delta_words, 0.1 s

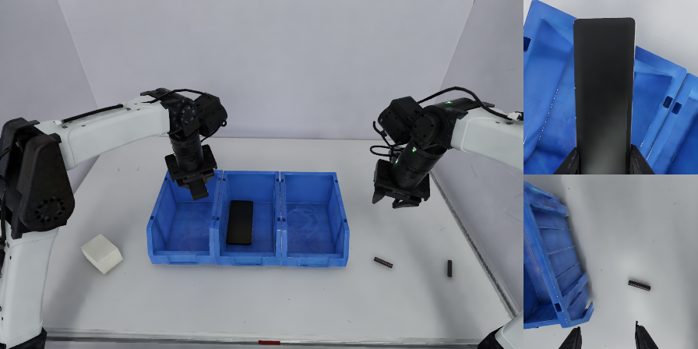R 269 496 484, -8 97 22, 96 13 -26, 41. L -158 522 573, -5 96 28, 92 -7 38, 38. Camera 675, 0 66 76, 100 0 0

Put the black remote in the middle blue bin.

R right 38 down 12 near 20 tipnear 6 cw 1 close 1 L right 48 up 7 near 4 tipaway 2 cw 8 tipright 3 close 10
